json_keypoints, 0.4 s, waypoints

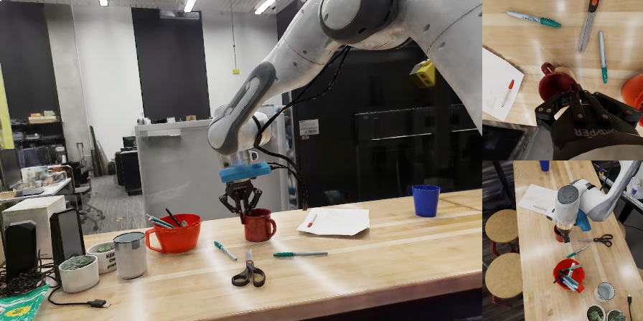R 660 -32 66, -6 -8 -100, 49 87 -9, 7. Camera -28 544 354, 76 -64 -12, -65 -76 -7
{"arm": {"points": [666.7, -22.7, 185.3, 653.2, -43.8, 67.2, 666.6, -20.0, 64.6]}}

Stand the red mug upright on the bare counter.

{"arm": {"points": [668.7, -22.2, 184.6, 657.0, -42.2, 66.4, 667.1, -24.8, 64.2]}}
